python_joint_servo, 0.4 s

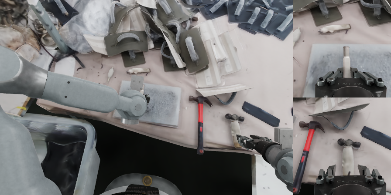R joints -72 -52 -6 132 124 8 0, 352 -376 98, 50 5 -87, 10 -99 0, 56. L joints 126 64 -79 -116 -156 -11 -55, 486 71 67, 50 -1 -86, -1 -100 0, 19. Camera 119 -5 870, 41 6 -91, 14 -99 0
right.servo_j([-1.259, -0.913, -0.097, 2.308, 2.167, 0.132, 0.007])
right.gripper.move(0.056)
left.servo_j([2.194, 1.117, -1.380, -2.028, -2.728, -0.185, -0.963])
left.gripper.move(0.019)

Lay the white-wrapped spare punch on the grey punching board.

right.gripper.move(0.057)
left.servo_j([2.204, 1.119, -1.382, -2.029, -2.720, -0.195, -0.964])
left.gripper.move(0.000)
